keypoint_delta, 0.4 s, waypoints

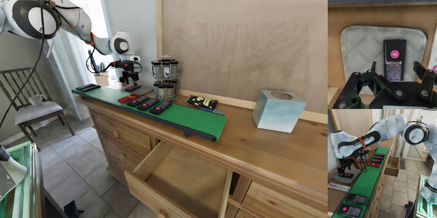R -253 286 941, 1 100 0, -82 1 57, 82. Camera 335, -2 47 88, 100 4 0

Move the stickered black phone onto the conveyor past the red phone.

R506511509502501500490498501
